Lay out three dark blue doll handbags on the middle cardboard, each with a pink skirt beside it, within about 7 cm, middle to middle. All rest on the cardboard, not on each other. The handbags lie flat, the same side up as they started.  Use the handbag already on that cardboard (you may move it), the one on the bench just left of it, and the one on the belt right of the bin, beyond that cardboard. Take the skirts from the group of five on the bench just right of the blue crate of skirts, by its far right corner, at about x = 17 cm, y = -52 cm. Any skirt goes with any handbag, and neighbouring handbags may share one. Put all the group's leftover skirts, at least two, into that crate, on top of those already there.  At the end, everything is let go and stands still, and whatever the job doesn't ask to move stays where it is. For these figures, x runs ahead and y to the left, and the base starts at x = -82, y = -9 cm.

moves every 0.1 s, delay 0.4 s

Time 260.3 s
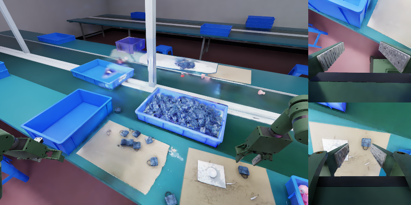C537 R595646336501599514598502480058e644601291 L390646338499594533600501500087e384631280 E500537

R408515473495483500500e436496525
R407514465496482499500e431493520
R414513460497482498500e431490514
R428511460498485497500e437489507
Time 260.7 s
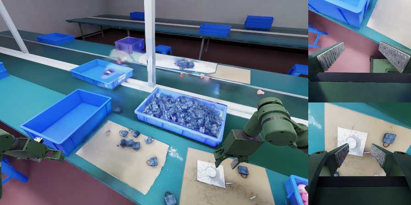C537 R569651333496600507600504496058e630601299 L390646338499594533600501500087e384631280 E500537

R441509462500487497500e445489502
R457506470501490498500e459491499
R476503483500494499500e476495498
R492501494e492498499
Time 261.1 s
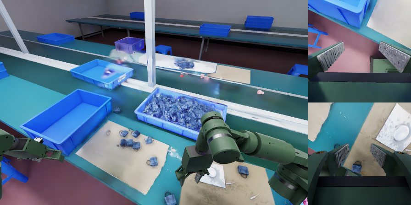C537 R531658318497600500598503522058e602598307 L390646338499594533600501500087e384631280 E500537

hold
hold
hold
hold
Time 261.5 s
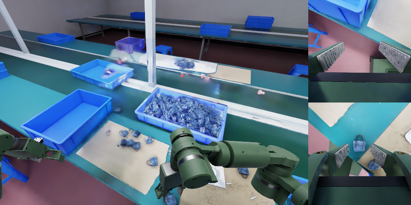C537 R516660308500600500594500533058e587595307 L390646338499594533600501500087e384631280 E500537

R501504499
R502507498501499500500
R501511499e497521489
R500513500e495526485
R499514498
R500510499
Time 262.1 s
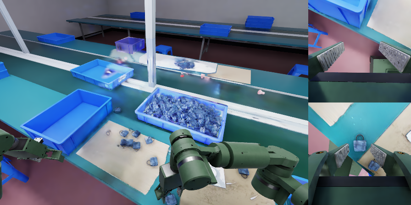C537 R515661308500600500594500534058e586595307 L390646338499594533600501500087e384631280 E500537

R501505500e495515490
R500503500e493517488
R498502497499500500495
R500501499499500500495
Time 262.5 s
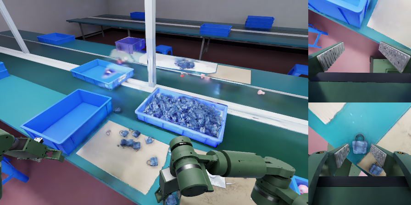C537 R516666308500600501594500535058e586603303 L390646338499594533600501500087e384631280 E500537

R500500500500500500495
R500500500500500500493
R500500500500500500493
R500500500500500500493
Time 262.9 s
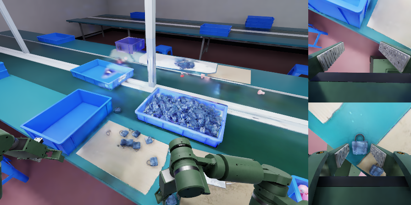C537 R516668308500600500594500534055e584607300 L390646338499594533600501500087e384631280 E500537

R500500500500500500493
R500500500500500500493
R500500500500500500493
R500500500500500500493
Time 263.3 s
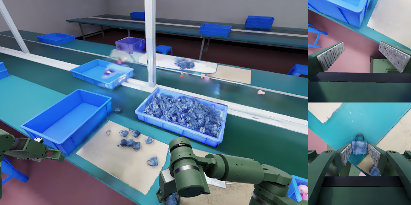C537 R516668308500600500594500534045e584607300 L390646338499594533600501500087e384631280 E500537

R500500500500500500495
R500500500500500500495
R500476500500500500506
R500453500
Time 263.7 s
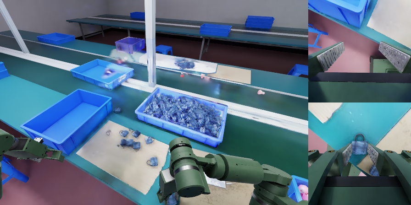C537 R516668308500600500594500535040e584607300 L390646338499594533600501500087e384631280 E500537

R498469501
R499492500e494503496
R500499500e495507495
hold
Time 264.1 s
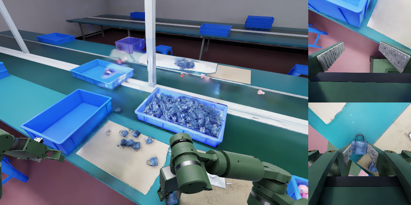C537 R516661307501600500594500534040e583605301 L390646338499594533600501500087e384631280 E500537

hold
hold
hold
hold
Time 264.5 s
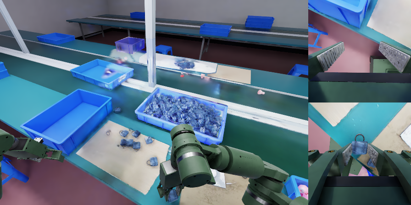C537 R516656308500600500594500534040e580604301 L390646338499594533600501500087e384631280 E500537

R505502503500503500500e506500502
R518506509501511500500e523498508
R534510514501521500500e543494512
R546512515500527500500e556491513
R550512511500527500500e558489509
R543510506500523499500e549490504
R529506502499515499500e532492501
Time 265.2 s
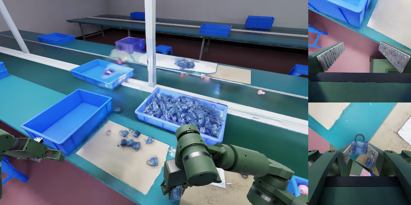C537 R521658310500600501598500522040e588603303 L390646338499594533600501500087e384631280 E500537

R511502501500505500500e512497500
R502500501
hold
hold
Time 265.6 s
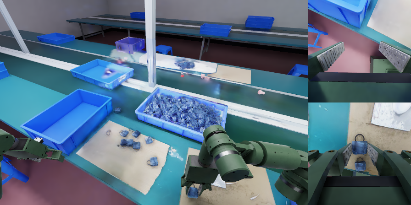C537 R538662313500600500599500488040e608599306 L390646338499594533600501500087e384631280 E500537

hold
R500506500
R501512500499501500500
R501509500e495520489
R500504500e492523488
R498502498499500501516
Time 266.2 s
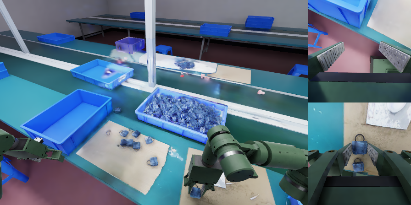C537 R541663313500600500599500484040e611599306 L390646338499594533600501500087e384631280 E500537

R500501499500500500516
R500500500500500500513
hold
hold
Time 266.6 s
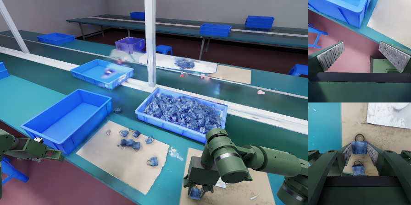C537 R541666313500600500599500483040e609605303 L390646338499594533600501500087e384631280 E500537

hold
hold
R500477500
R500453500
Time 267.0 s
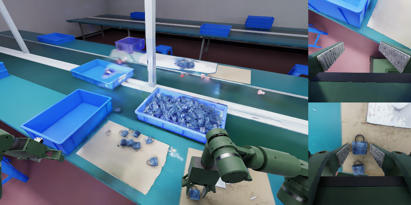C537 R541666313500600499598500483055e609605303 L390646338499594533600501500087e384631280 E500537

R507452509501503500495e486491506
R514459518501507500495e490498502
R507479509500504501495
R500495502
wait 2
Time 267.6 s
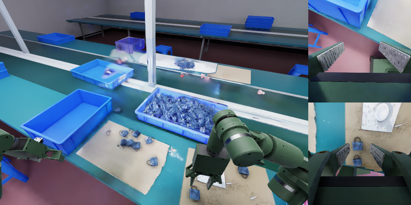C537 R543651315501600500598499481054e606601306 L390646338499594533600501500087e384631280 E500537

R505500504499502500500e504500500
R519500515498507500500e514502498
R538500528498512501500e527504495
R559501537497518501500e539506491
R581502539495523501500e549506486
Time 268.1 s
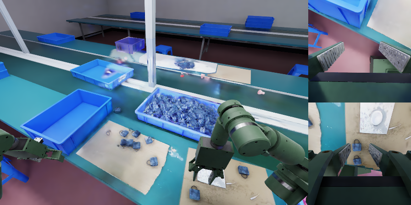C537 R545646317500600500597500477049e605600306 L390646338499594533600501500087e384631280 E500537

R602502535494526502500e557505480
R621501525494529502500e562503473
R633500509494531502500e563500466
R639497490494532503500e562497458
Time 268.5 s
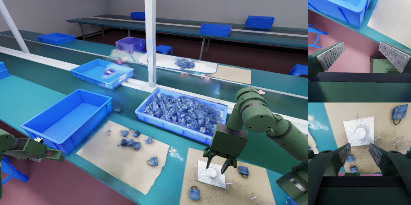C537 R566646331498600496590500456049e619602303 L390646338499594533600501500087e384631280 E500537

R636493469495531504500e558494453
R628490452497529504500e552491449
R615486440498527505500e546487448
R600482431499526506500e540484448
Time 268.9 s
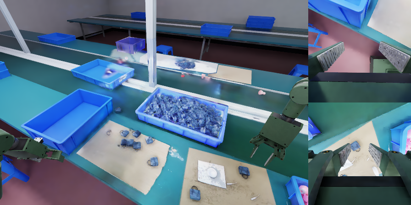C537 R619646338491599489563497422049e644602290 L390646338499594533600501500087e384631280 E500537

R581481430501523505500e532484451
R563481435502518504500e524484456
R546482445502514504500e518485464
R530486459502511503500e512488473
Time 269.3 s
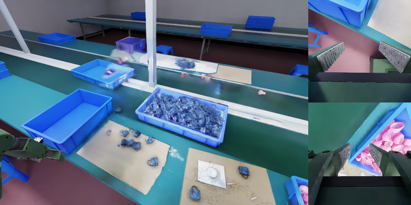C537 R673641315479597491525496403049e666598268 L390646338499594533600501500087e384631280 E500537

R515492478501506501500e506494485
R505497491e502498494
hold
hold
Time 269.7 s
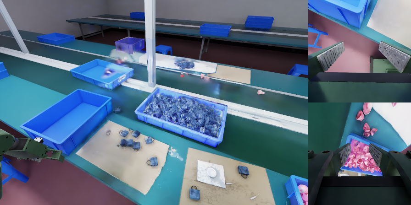C537 R696634291472596498502499400049e675592252 L390646338499594533600501500087e384631280 E500537

hold
hold
R503503501500502499500e500501498
R510513502498508496500e500504492
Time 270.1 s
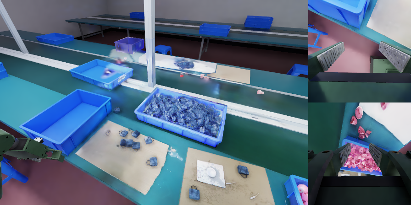C537 R700632285471596501496500400049e677591248 L390646338499594533600501500087e384631280 E500537

R518524502496515492500e500508485
R524531500495519489500e499509479
R527534497495521488500e499508475
R528533495496521488500e499506474
R525528493497519489500e499503476
R519521494498514492500e500501481
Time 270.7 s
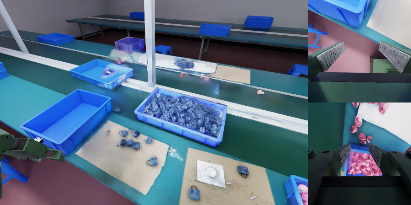C537 R706639287480598502479498402049e676593243 L390646338499594533600501500087e384631280 E500537

R511512495499508496500e500500489
R504504497499503498500e500500495
hold
hold
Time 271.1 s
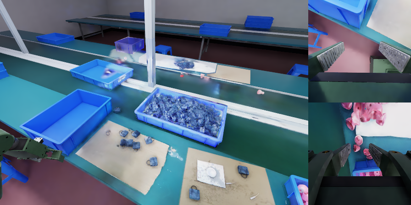C537 R717652285497600501451499413049e676596233 L390646338499594533600501500087e384631280 E500537

hold
hold
R499506501501503500500
R499512502501507500500
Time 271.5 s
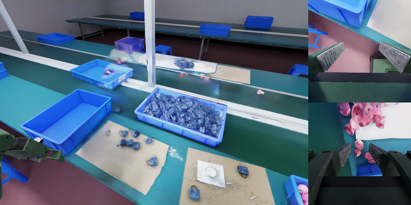C537 R719654284500600500447500415049e676595231 L390646338499594533600501500087e384631280 E500537

R499508501500505501500
R499508500
R500512500
R500514500
R499514500
R499514499
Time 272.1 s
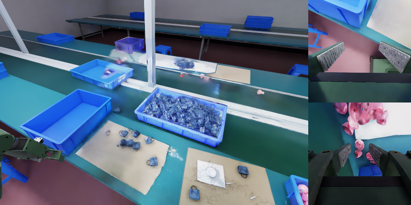C537 R719658285500600501441500419049e675598231 L390646338499594533600501500087e384631280 E500537

R500512499
R500508500
R500504500
R500502500500500500495
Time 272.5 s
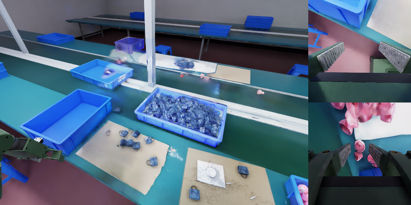C537 R719664285499600501441500419049e674600230 L390646338499594533600501500087e384631280 E500537

R500501500500500500495
R500500500500500500493
R500500500500500500493
R500500500500500500495
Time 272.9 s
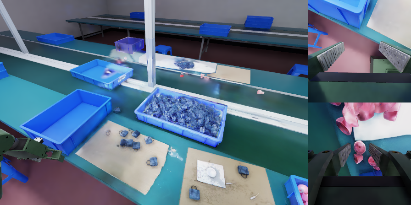C537 R719667285499600501441500419049e673601230 L390646338499594533600501500087e384631280 E500537

R500500500500500500493
R500500500500500500493
R500500500500500500495
R500500500500500500493
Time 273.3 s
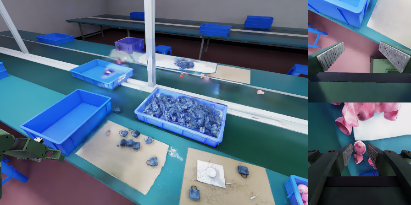C537 R719667285499600501441500419038e673601230 L390646338499594533600501500087e384631280 E500537

R500500500500500500493
R500500500500500500495
R500500500500500500495
R500476500500500500506
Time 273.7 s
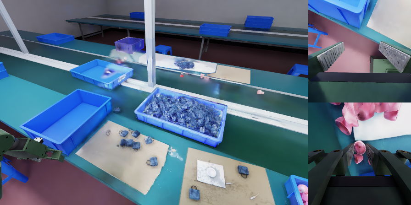C537 R719667285499600501441500419030e673601230 L390646338499594533600501500087e384631280 E500537

R500453499
R490451511500498499500
R479458523500496499500
R477460526501496499500
